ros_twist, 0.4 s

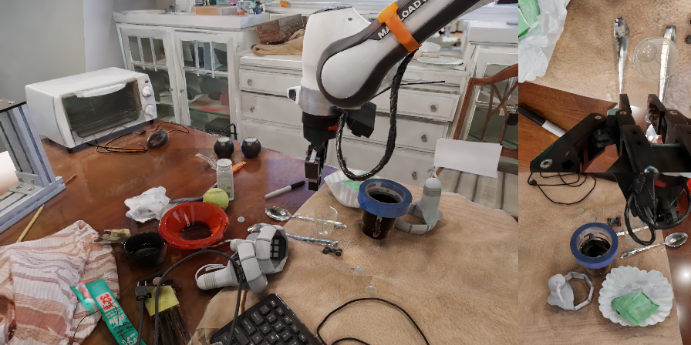R 620 -72 122, 1 -1 -100, -21 98 -1, 24. Camera 385 523 511, 47 -73 -50, -85 -53 -1

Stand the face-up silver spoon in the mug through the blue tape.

twist: {linear: {x: 0.015, y: 0.001, z: -0.022}, angular: {x: 0.00, y: 0.00, z: 0.00}}
gripper: {position: 0.024}
